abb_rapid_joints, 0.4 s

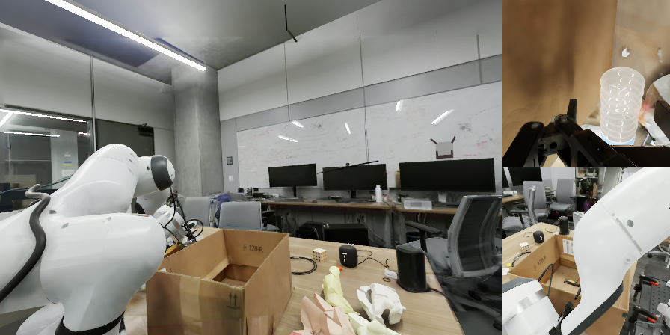R joints 51 56 -11 -77 -36 126 54, 620 408 111, 42 -44 -80, -17 82 -54, 73. Camera -91 -386 538, 82 57 3, 57 -82 -6
MoveAbsJ [50.9,56.1,-11.3,-77.1,-35.7,126.1,53.5], vmax, fine, tool0;
g_MoveTo 73.4;

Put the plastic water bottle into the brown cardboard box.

MoveAbsJ [49.8,59.6,-10.9,-73.8,-35.4,128.0,53.2], vmax, fine, tool0;
g_MoveTo 74.1;
